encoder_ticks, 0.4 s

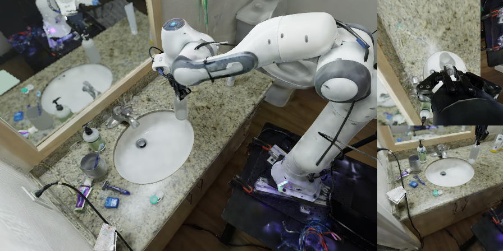R joints -12 3 15 -116 -2 118 -65, 559 21 208, 0 -4 -100, -93 37 -1, 25. Camera 209 555 974, 27 -46 -85, -87 -50 0
1907,2080,2224,729,2022,3394,1304,25

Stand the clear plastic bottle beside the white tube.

1872,2120,2193,782,2044,3382,1204,0
